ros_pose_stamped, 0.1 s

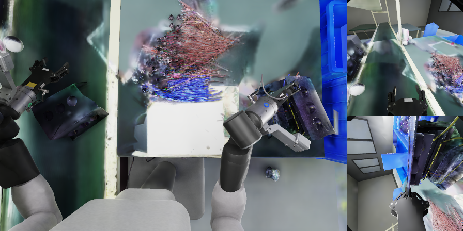R 389 -434 220, 55 -70 -46, -23 41 -88, 3. L 469 317 178, 79 -21 -58, -28 -96 -2, 70. Camera 255 -118 848, 6 6 -100, 1 -100 -6
right_pose: {position: {x: 0.3894, y: -0.4336, z: 0.2201}, orientation: {x: -0.251, y: 0.818, z: -0.483, w: 0.187}}
right_gripper: {position: 0.0030}
left_pose: {position: {x: 0.4691, y: 0.3175, z: 0.1783}, orientation: {x: 0.878, y: -0.128, z: 0.457, w: 0.055}}
left_gripper: {position: 0.0704}

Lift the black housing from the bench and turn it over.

right_pose: {position: {x: 0.3894, y: -0.4336, z: 0.2201}, orientation: {x: -0.250, y: 0.817, z: -0.484, w: 0.187}}
right_gripper: {position: 0.0000}
left_gripper: {position: 0.0673}
